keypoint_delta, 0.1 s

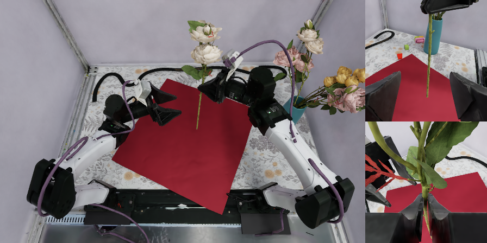R 51 574 461, -84 7 53, 53 19 82, 4. L -44 637 435, 95 -13 28, 27 -11 -96, 69. Camera 950, -2 87 50, 100 3 0

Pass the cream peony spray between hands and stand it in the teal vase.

R544454467535498552537493539 L496502497501502487505506497
